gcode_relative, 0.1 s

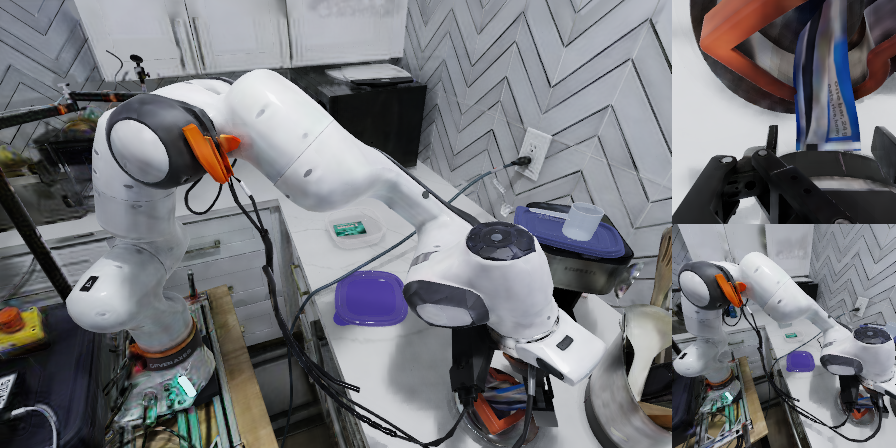R 552 -459 58, 34 -24 -91, 66 75 5, 70. Camera 139 -568 602, 35 74 -57, 90 -44 -2

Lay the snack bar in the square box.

G91 G1 X0.0 Y0.0 Z0.0 A0.0 B0.0 C0.0 S69.5
